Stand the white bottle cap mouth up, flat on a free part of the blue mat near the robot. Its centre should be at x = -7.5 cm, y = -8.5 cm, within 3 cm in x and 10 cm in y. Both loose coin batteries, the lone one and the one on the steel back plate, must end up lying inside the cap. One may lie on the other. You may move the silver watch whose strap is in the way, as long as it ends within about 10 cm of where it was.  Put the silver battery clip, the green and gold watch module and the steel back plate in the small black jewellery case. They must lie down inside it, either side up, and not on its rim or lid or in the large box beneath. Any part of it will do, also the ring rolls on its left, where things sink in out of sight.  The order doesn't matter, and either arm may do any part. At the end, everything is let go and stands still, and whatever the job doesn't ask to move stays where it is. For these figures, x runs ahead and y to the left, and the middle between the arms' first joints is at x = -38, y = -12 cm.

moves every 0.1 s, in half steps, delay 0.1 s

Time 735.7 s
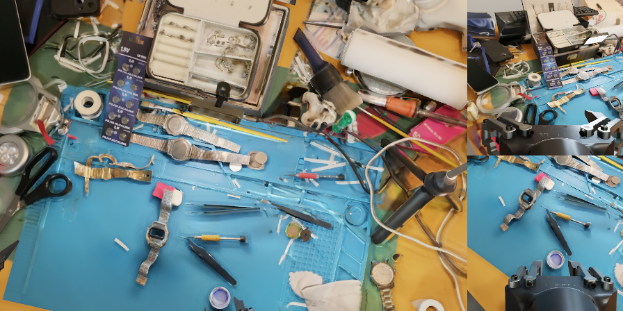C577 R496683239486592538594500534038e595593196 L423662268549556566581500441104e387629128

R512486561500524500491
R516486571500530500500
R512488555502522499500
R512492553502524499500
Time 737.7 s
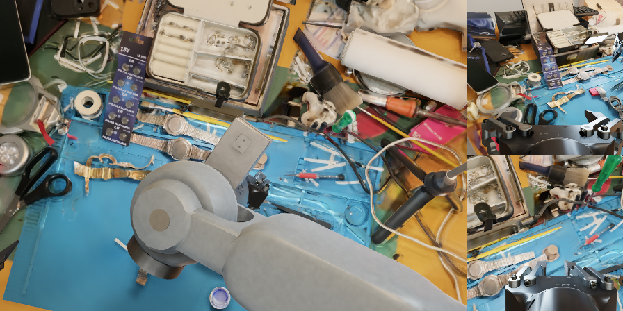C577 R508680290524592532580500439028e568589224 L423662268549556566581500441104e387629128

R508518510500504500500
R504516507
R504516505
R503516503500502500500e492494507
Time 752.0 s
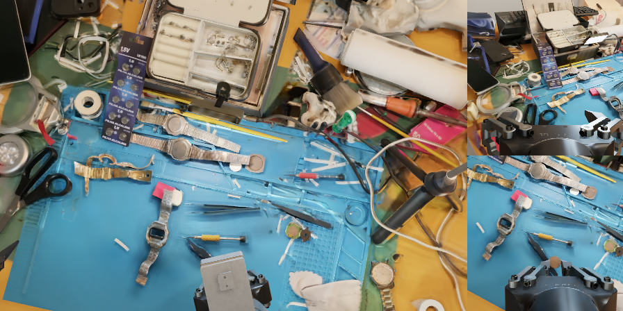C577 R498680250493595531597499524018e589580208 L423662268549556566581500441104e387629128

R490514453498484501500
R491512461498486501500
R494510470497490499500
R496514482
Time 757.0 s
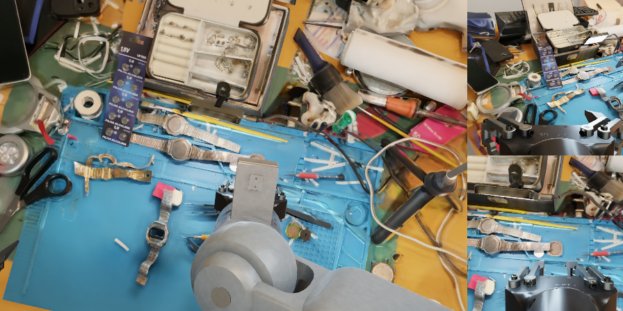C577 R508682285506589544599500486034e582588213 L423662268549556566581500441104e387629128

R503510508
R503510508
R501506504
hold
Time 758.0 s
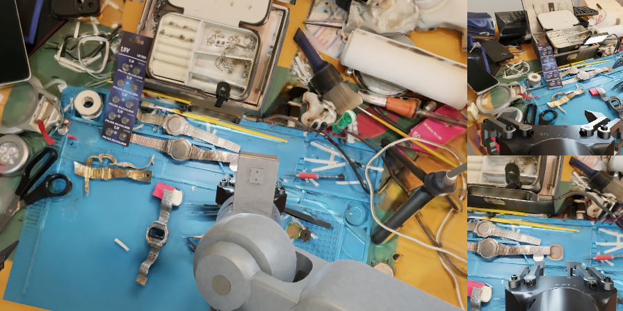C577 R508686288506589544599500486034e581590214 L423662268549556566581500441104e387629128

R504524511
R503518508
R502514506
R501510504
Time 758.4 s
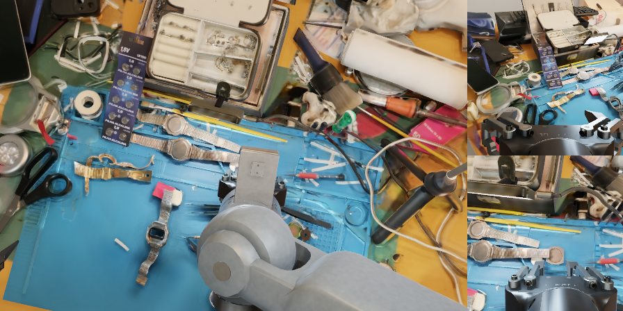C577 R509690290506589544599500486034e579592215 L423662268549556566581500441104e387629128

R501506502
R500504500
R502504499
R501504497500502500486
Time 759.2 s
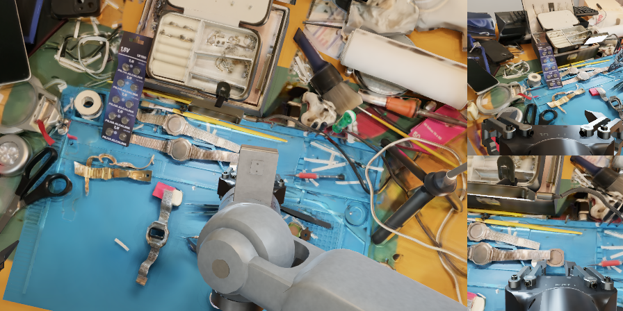C577 R509691291506589545599500485028e579592215 L423662268549556566581500441104e387629128

R501504497500500500493
R501504497
R501504497
R501504496
R501504496
R503502497
R503500497
R507498496
R511496496
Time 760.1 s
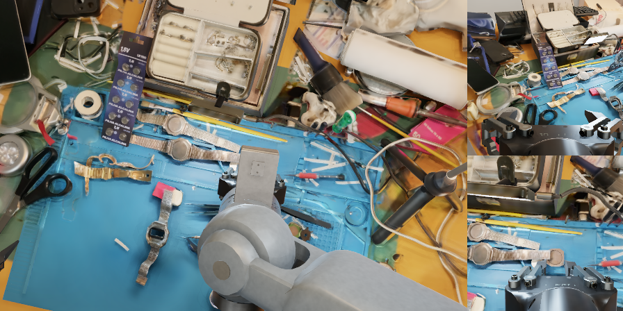C577 R509691291506589545599501485028e580592214 L423662268549556566581500441104e387629128

R515494495
R518492496
R513478495
R511464494e516494486
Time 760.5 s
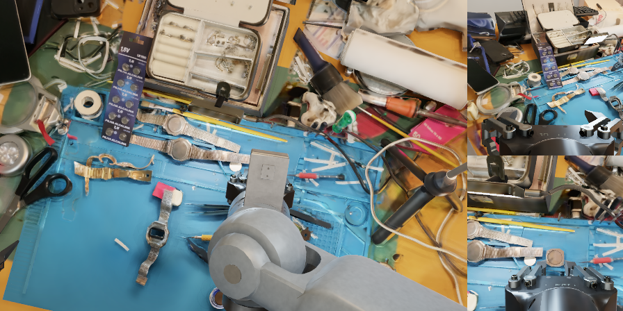C577 R513690289507589544599500485028e582591212 L423662268549556566581500441104e387629128

R502454493e514494487
R495454491
R492470496
R496480508
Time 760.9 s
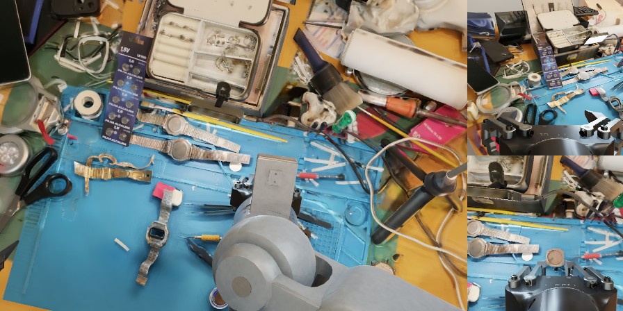C577 R513684286507590544599500485028e584590210 L423662268549556566581500441104e387629128

R498488507
R498490507
R498490507
R498488507
R500490506
R501496504
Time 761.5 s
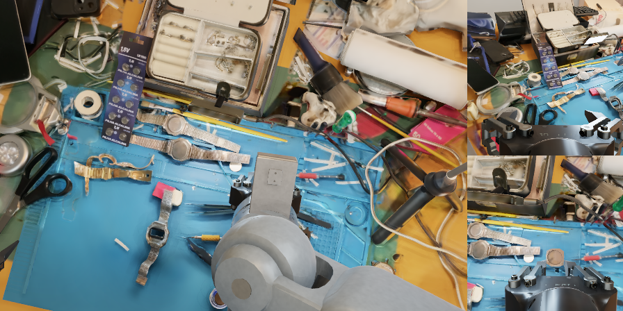C577 R513683287506589545599500485028e585589210 L423662268549556566581500441104e387629128

hold
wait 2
R496478499
R492456496
R486420496504500499490
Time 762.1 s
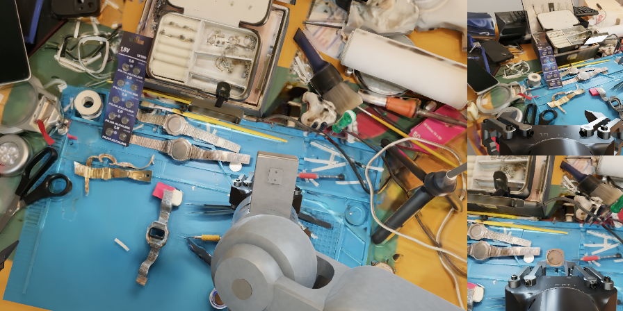C577 R512679287507589545599500485028e585587211 L423662268549556566581500441104e387629128

R485400493506500498490
R477388495508500499490
R478388497508500499490
R470408529509500501490
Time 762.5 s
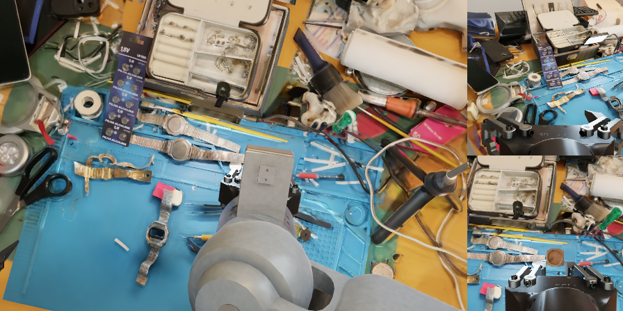C577 R510658285508587548599499484028e584579213 L423662268549556566581500441104e387629128

R462424563511500501490
R470460574508502499490e457460542
R477486575506502498490e456464538
R485500573505502496490
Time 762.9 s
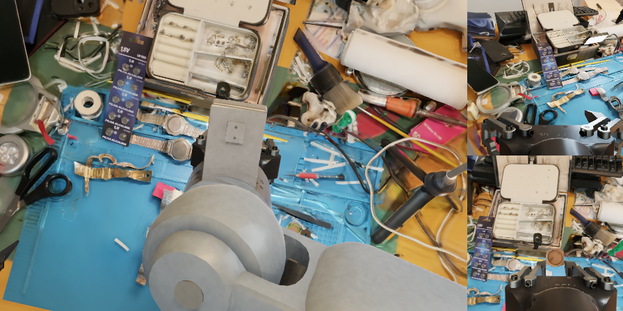C577 R502648298508584553599501484028e579573218 L423662268549556566581500441104e387629128

R491502543
R491502543504502499490
R483502561e464492525
R478504571504500501490e455494530
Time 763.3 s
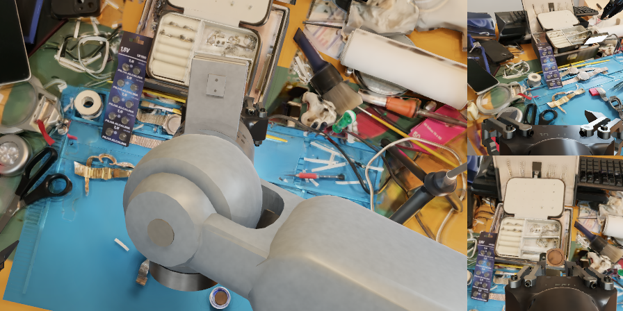C577 R498648309509583555599500484028e572571223 L423662268549556566581500441104e387629128

R492502545
R498514543503502497490
R489526554
R483534563
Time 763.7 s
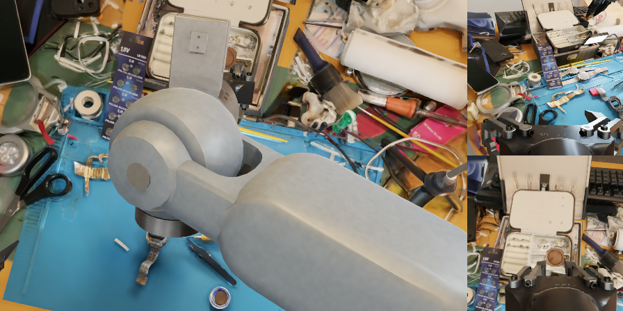C577 R495649320509581557599500485028e565572227 L423662268549556566581500441104e387629128

R497524541
R500532536e478534510
R495546542e472546510
R493542530
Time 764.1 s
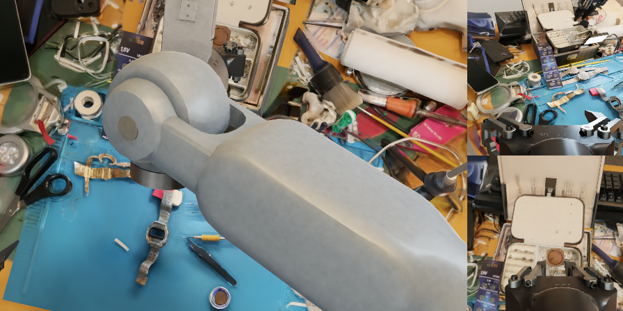C577 R495655328510581558599499484028e560576230 L423662268549556566581500441104e387629128

R499532517
R501534515
R500538506
R501532502e497536497
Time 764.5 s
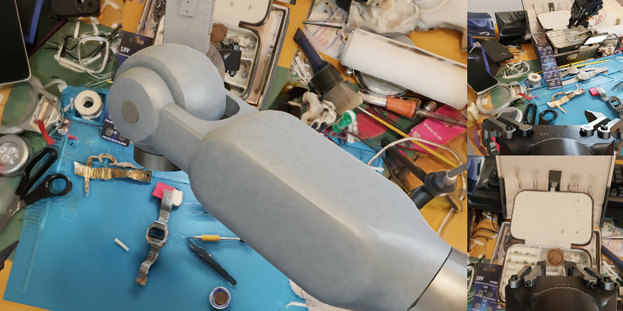C577 R494663332510582557599500484028e556582231 L423662268549556566581500441104e387629128

R501520502e501534496
R499520496
R500512500
R500508500
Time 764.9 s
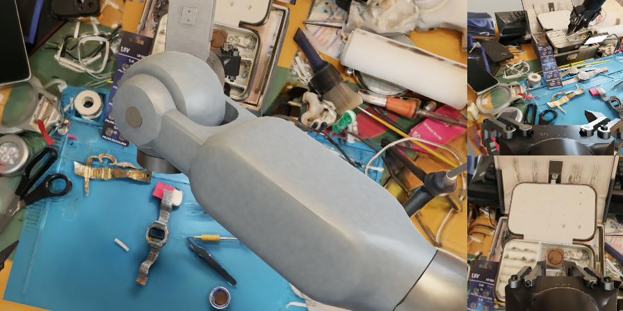C577 R494665332510581557599499484028e555586231 L423662268549556566581500441104e387629128

R498506501
R498504501
R498502501503500501514
R499502498503500501507
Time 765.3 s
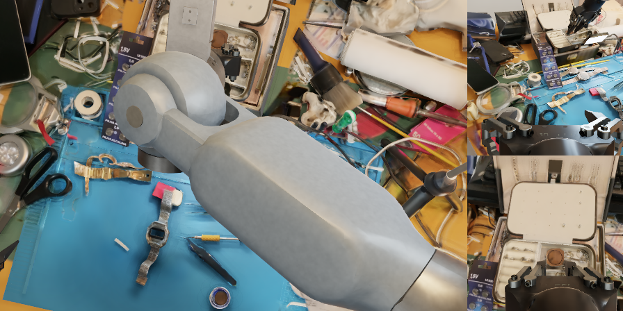C577 R494666332510581558599500484030e555586231 L423662268549556566581500441104e387629128

R499504496
hold
hold
hold
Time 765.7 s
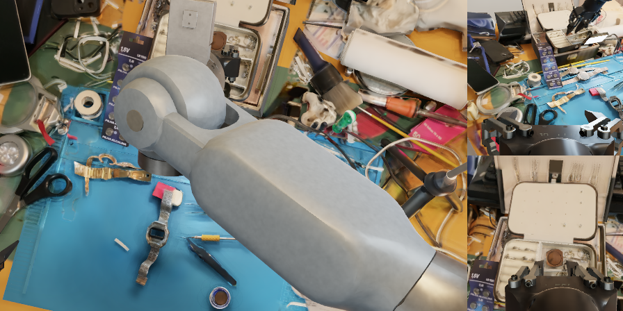C577 R493666332509581558599500484034e556587231 L423662268549556566581500441104e387629128

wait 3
R500496500
R500492500
R500488500
R501482497e503508497
R499476498e503510497
R497474491
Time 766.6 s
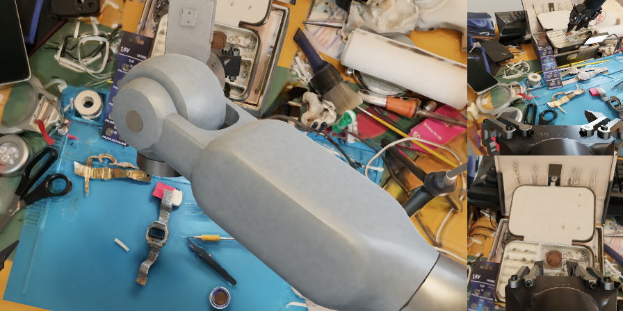C577 R494664332510581558599500484034e556587231 L423662268549556566581500441104e387629128

R495468487
R495460485
R495454485
R497470491
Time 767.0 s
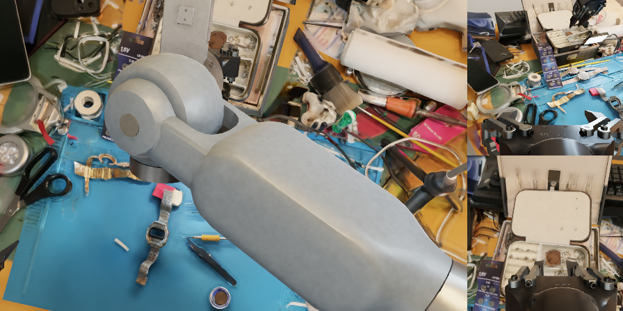C577 R493657328510581558599500483034e558586230 L423662268549556566581500441104e387629128

R497486499
hold
hold
R502488482497502499492
R505478465497502499492
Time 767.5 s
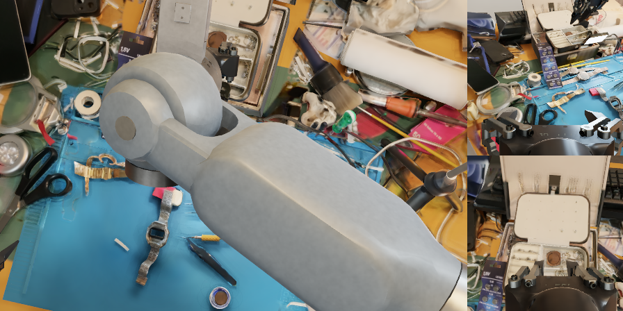C577 R493655327510581558599500483033e560584229 L423662268549556566581500441104e387629128

R504468450499500503495
R506470437
R505474439
R499486435498498501500
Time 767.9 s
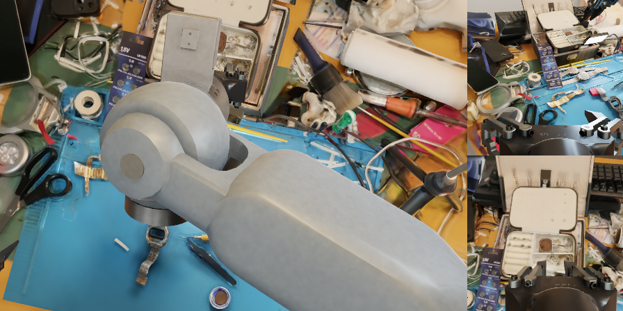C577 R496650315510582556598500482027e567582226 L423662268549556566581500441104e387629128

R502492432e529470486
R504494431e527462487
R507498432497500499500
R507506428
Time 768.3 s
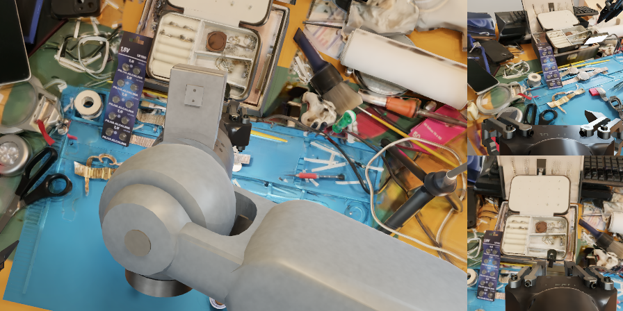C577 R497650301510583555598500481027e572578223 L423662268549556566581500441104e387629128

R506508430
R504528437496500501500e517476488
R502548444e509476495
R510546454
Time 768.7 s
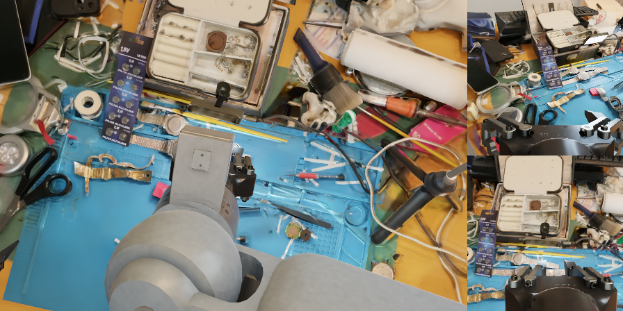C577 R498654290510584553598501481027e576577220 L423662268549556566581500441104e387629128

R508556468497500499500
R502568480e493514504
R502572489496502499500e489514506
R505566496
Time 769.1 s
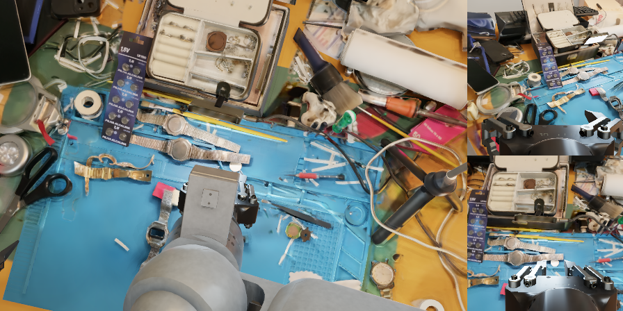C577 R499666284510585552598500481027e576578220 L423662268549556566581500441104e387629128

R504558505
R503550503498500501500
R503540503
R503528503
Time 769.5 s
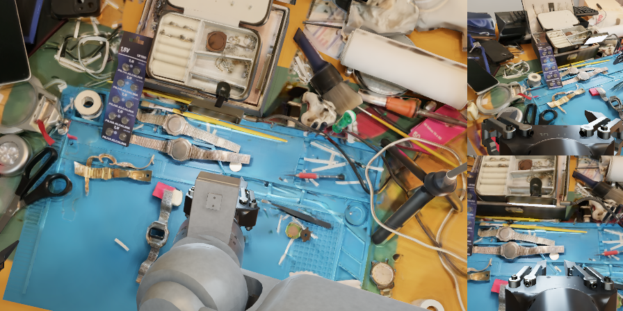C577 R500677285510586551598500480027e575583221 L423662268549556566581500441104e387629128

R502522506
R501518508
R503516508e492498507
R502514506e492496507
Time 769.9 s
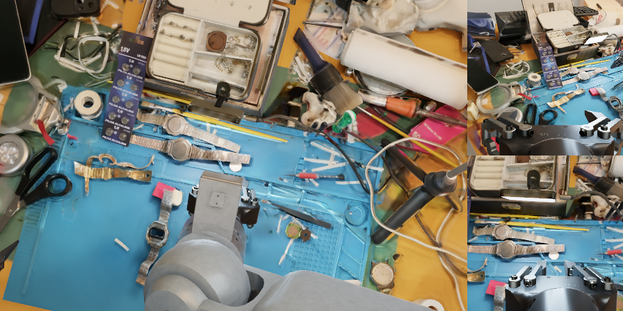C577 R500681285510586551598500480027e574585221 L423662268549556566581500441104e387629128

R501510508
R501510510
R501512508
R501510504
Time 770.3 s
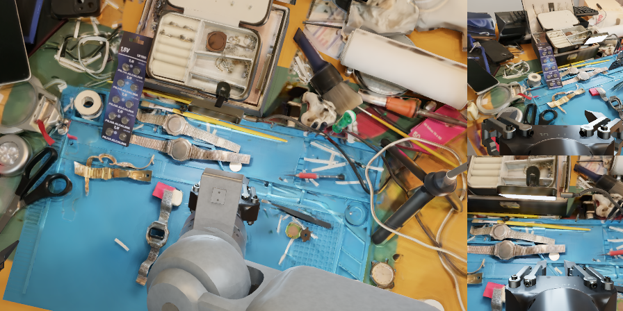C577 R501683287510586551598500480027e573585222 L423662268549556566581500441104e387629128

R501506502
hold
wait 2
R499512511
R503524520
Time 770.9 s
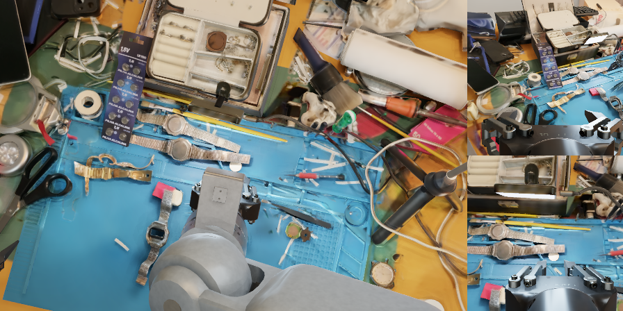C577 R500685288510585551598500480027e573586222 L423662268549556566581500441104e387629128

R506528517
R506524511
R500518506
R502514506e500524494
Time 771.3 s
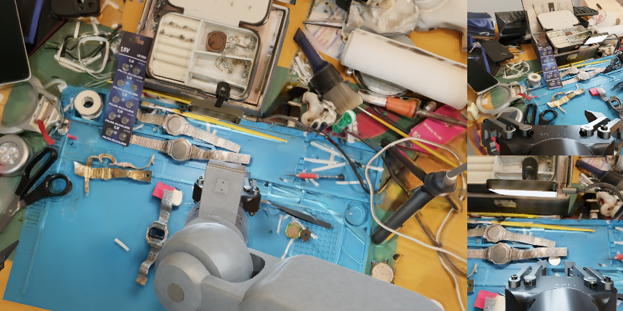C577 R501690291510585551598500480027e571588222 L423662268549556566581500441104e387629128

R501512502e502524493
R499510498
R497506499
R499506496
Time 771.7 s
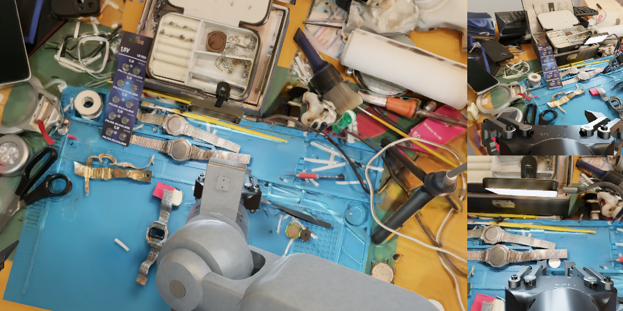C577 R501691292510585552598500480027e571591221 L423662268549556566581500441104e387629128

R499506496496500501484
R499506496496500501484
R502506495497502499489
R502504495497500499493
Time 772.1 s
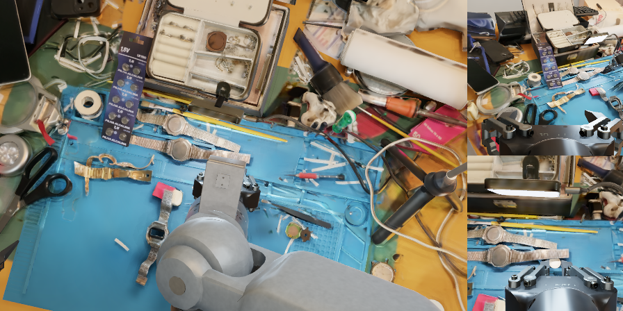C577 R501691292510585551598500480018e571591221 L423662268549556566581500441104e387629128

R502504495498500501493
R501504496498500501493
R501504496
R501504496
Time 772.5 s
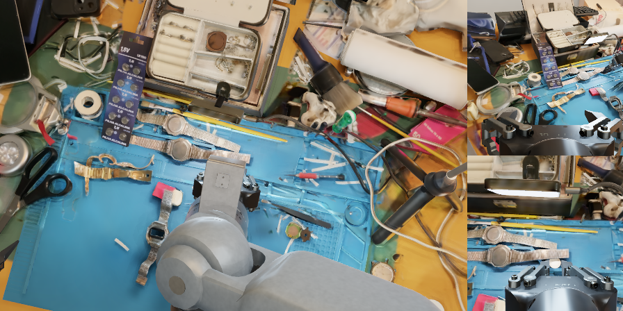C577 R501691292510586551598501480018e572591221 L423662268549556566581500441104e387629128

R501504496
R501504496
R503502497
R503500497500500500504
R507498496500500500490
R511496496
R516496497499500498504
R520494495e518506485
R532494493e528506476
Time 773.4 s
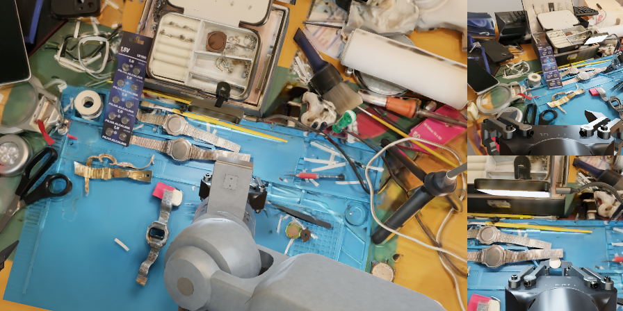C577 R505690291511586550598499480018e574590219 L423662268549556566581500441104e387629128

R538494493499500503490
R522494497
R516482492500500500504
R518470490
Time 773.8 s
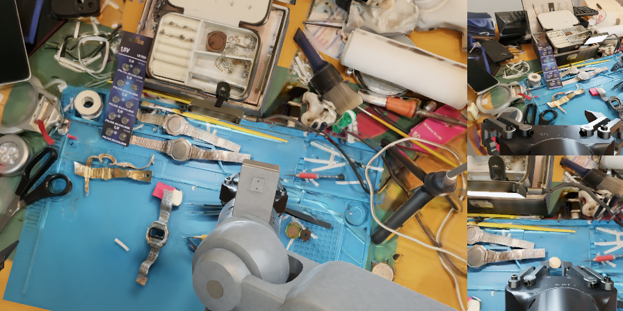C577 R511690290510586550598500480018e579590215 L423662268549556566581500441104e387629128

R518460483500498500490
R510456486
R503466497504500501504e513494489
R497482503e504504494
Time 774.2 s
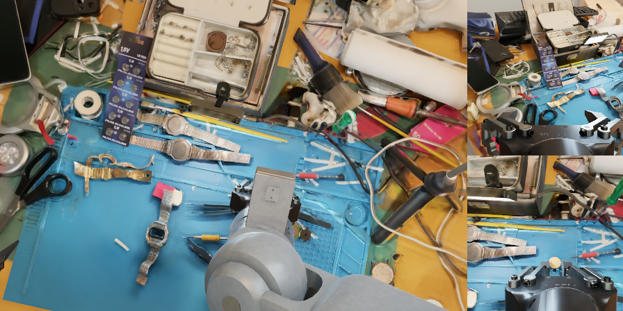C577 R514684286510586549598500480018e583587213 L423662268549556566581500441104e387629128

R497494503500500500490
R498492507
R499490509502500499504
R498490507
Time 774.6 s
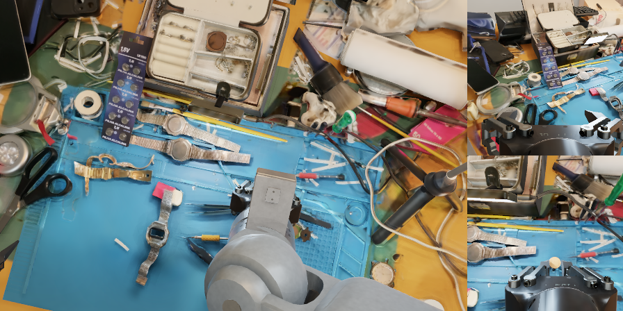C577 R514684286510587549598500480018e584587212 L423662268549556566581500441104e387629128

R498492505503500501490
R499496503
R499498503500500500504
hold
